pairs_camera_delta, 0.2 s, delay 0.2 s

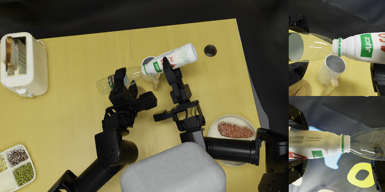R 81 -136 945, -37 -92 -12, -32 25 -91, 62. L -59 -79 1021, 12 -66 74, 48 69 54, 59. Camera 1139, 0 -25 -97

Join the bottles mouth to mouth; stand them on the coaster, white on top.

R: position x=-33 y=+7 z=-35 rotation rx=+6.7 ry=+15.5 rz=-9.6 grip=-5 | L: position x=+4 y=+15 z=+4 rotation rx=+6.8 ry=+15.8 rz=-9.6 grip=-6
